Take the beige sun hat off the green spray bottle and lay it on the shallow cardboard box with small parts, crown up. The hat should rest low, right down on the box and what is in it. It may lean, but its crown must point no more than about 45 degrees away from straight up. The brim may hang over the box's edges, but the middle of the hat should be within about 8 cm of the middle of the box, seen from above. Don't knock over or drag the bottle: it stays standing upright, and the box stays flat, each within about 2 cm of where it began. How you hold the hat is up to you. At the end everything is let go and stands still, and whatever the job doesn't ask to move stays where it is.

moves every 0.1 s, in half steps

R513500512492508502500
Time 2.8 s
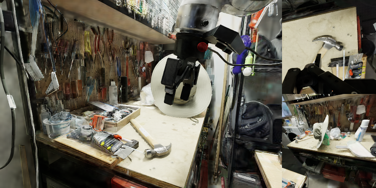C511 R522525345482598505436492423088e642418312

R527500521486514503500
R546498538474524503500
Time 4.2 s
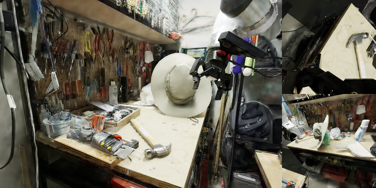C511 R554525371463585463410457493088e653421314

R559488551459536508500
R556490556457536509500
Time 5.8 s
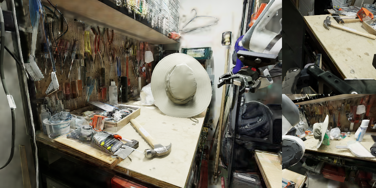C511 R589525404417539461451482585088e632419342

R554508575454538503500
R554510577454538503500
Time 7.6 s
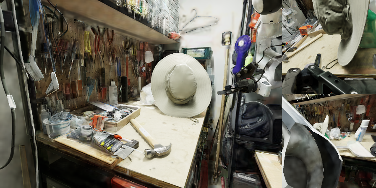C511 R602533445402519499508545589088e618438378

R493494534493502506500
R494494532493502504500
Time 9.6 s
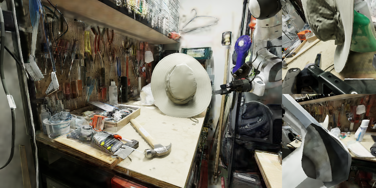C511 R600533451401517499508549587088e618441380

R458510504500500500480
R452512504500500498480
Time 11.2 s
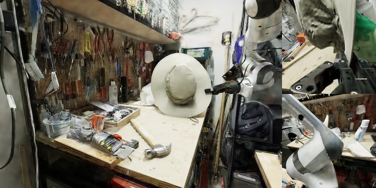C511 R588535453401515498505549587011e614442380

R495508495501504496488
R495508495501504496491
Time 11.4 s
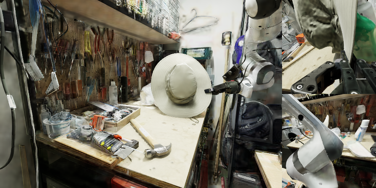C511 R588535454401515498506549587009e614442380

R494506493501502496491
R494506491501502496491
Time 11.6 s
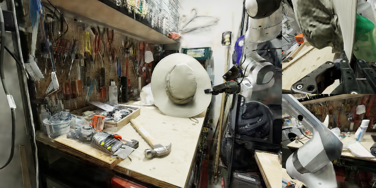C511 R588535454401515499507549587009e614442380

R494506491
R496504491
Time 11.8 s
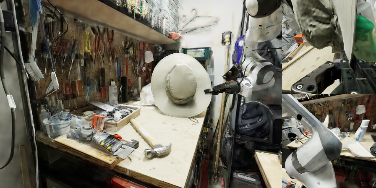C511 R587535454401516500508549587009e614441380

R496504491
R496504491
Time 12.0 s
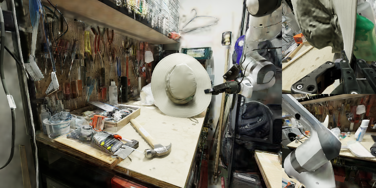C511 R587535454401517500509549587009e614440379

R496504493
R496506493
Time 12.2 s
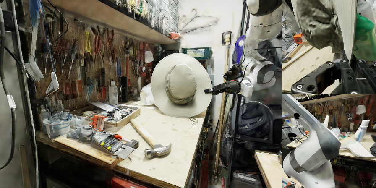C511 R587535454401517501509549587009e614440379

R497506495
R497506495
R497506495
R497506495
R497506495
R497506495
R493494475496496501492
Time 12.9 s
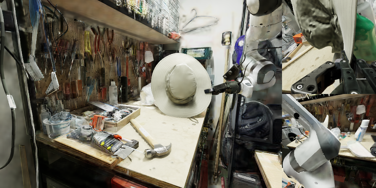C511 R588535454401517501509549587009e614440379

R489484457492496502492
R483468436488496502492
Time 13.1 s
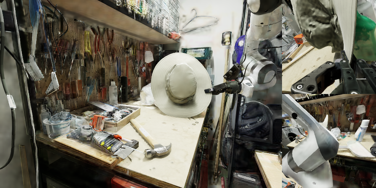C511 R587534451401516501509550586009e614439377

R480454422482496502492
R475440419478498502492
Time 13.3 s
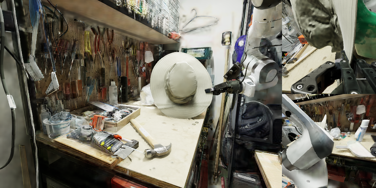C511 R585533446401517499508554584009e615436374

R476424423476502503492
R474402430473506506492
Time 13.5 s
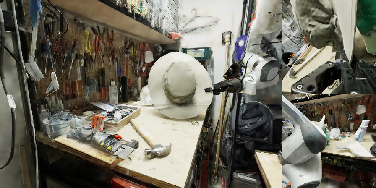C511 R582530440401517498509560580009e616431368

R472384432467510509492
R464368442461514510492
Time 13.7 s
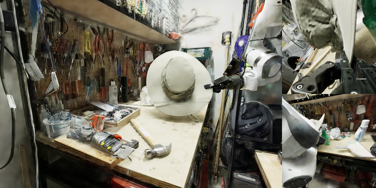C511 R579525436401517499510567574009e620426360

R459358449455516511492
R453358459453518512492
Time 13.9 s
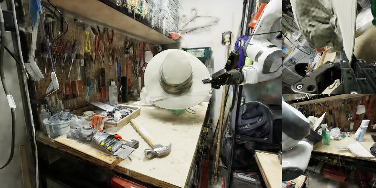C511 R575517432401515501513575565009e626421350

R452362467451518512492
R449374472451518512492
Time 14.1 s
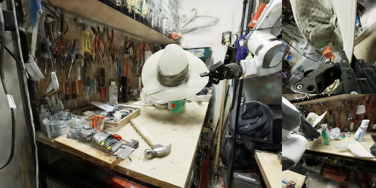C511 R570510430401514504514583554009e633419340

R448386476451518512492
R445398483453518512492
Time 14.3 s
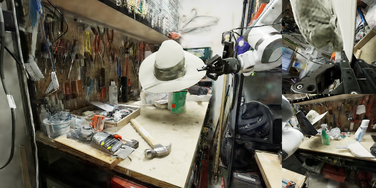C511 R566505428401514505515588545009e637418333

R443406491453520512492
R442414495451522512492
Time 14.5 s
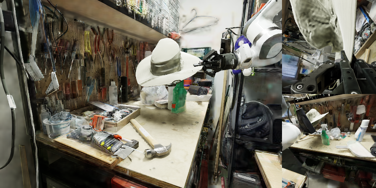C511 R560499426401514509516595529009e642418326

R442418497451522512492
R449428500457518511492
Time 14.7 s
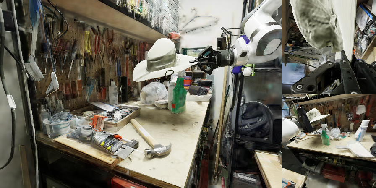C511 R554495425402514512516598515009e644418322

R460436504465516509492
R471444510473514509492
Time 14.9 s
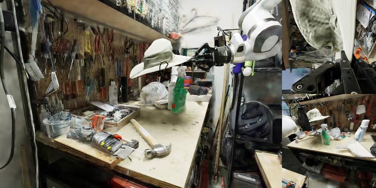C511 R551493423402514514515599505009e646419320

R480450514479512508492
R489454515487508509492
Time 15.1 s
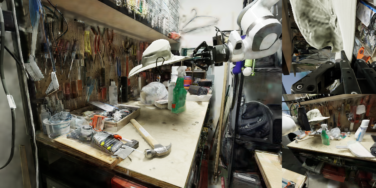C511 R549492423402515515515599499008e646419319

R491456516489508508492
R491458518491508508492
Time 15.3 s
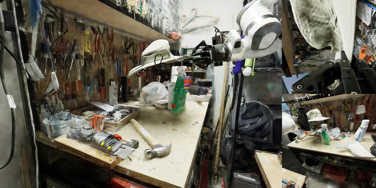C511 R548491423402515516514599495008e647419318

R489458517491508508492
R487458515491506506492
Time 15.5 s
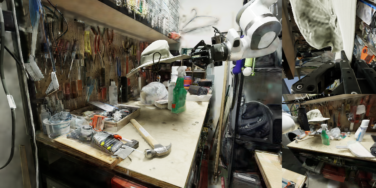C511 R547491423403515517514599492008e647419318

R487456515491506506492
R491458518495506507492
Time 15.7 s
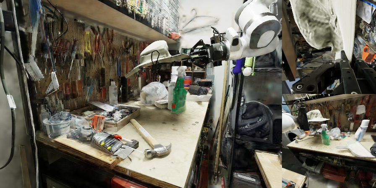C511 R545490422403515517514598488008e647419317

R496460519499504506492
R500462520503504505492
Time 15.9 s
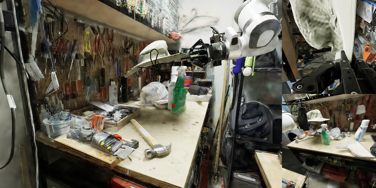C511 R545490422403516517513598487008e647419317

R502464522503504505492
R502462520504502507492
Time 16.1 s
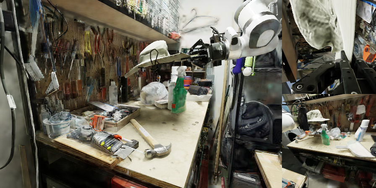C511 R545490422403515518513598487008e647419317

R502462520504502507492
R502466518503502505492
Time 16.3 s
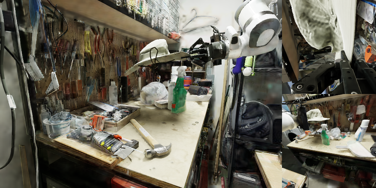C511 R545488423403514518512598488008e647419317

R501474516
R502484512
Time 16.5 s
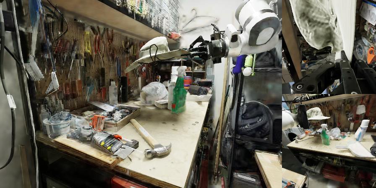C511 R545486424403513519511599488008e648419316

R501494506
hold
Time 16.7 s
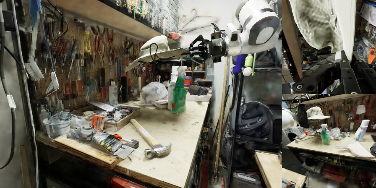C511 R545485425403513519511599489008e648419316

R500504500
R500506500
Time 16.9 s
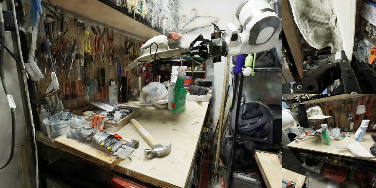C511 R545485425403512519510599489008e647419316

R498508500
R498508500
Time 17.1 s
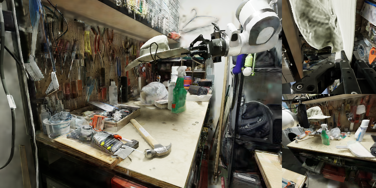C511 R545485425403512519510599488008e647419316

R498506500
R500504502
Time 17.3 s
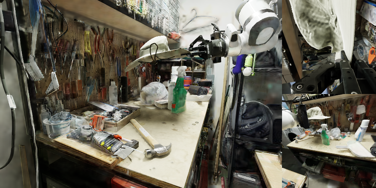C511 R545485425403513519511599488008e647419317

hold
hold
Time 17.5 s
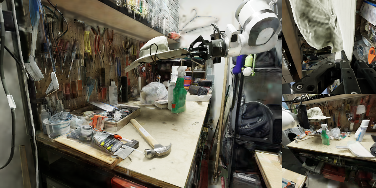C511 R545486425403513519511599488008e647419317

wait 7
R473512489502500502492
R447524480
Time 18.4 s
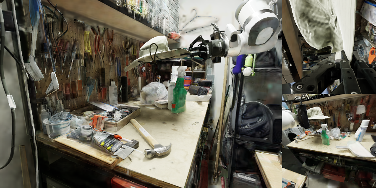C511 R544485425403512519510599488008e646419317

R425536470501502504492
R413548463
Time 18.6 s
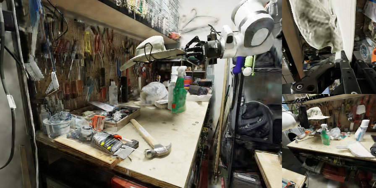C511 R540486424402510519508599488008e645419318

R413556463502504500492
R440546474
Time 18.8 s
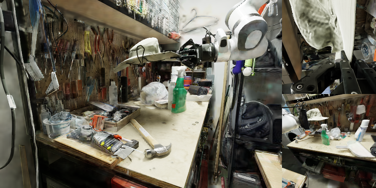C511 R531490420402508519506599488008e641418322

R442546475502506498492
R440544475502506500492
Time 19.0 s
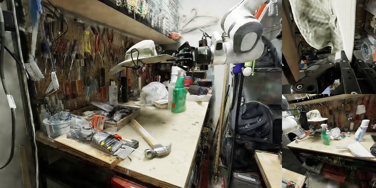C511 R527492419402508520505599488008e639417324

R429548472502506500492
R444542475
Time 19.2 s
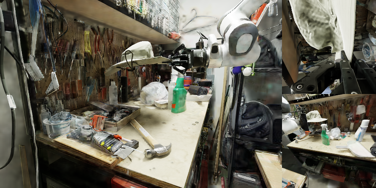C511 R522495417402507521504599488008e636417326

R440546474502504498492
R434546479
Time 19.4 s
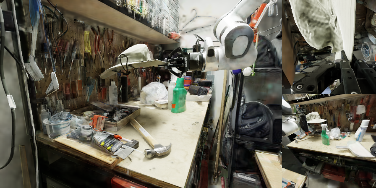C511 R518498415403506521504599488008e633417328

R423548475502506500492
R439540480
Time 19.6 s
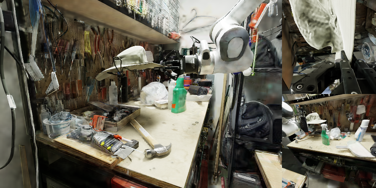C511 R513500413403506523503599488008e629417330

R434546479
R433548481504502499492
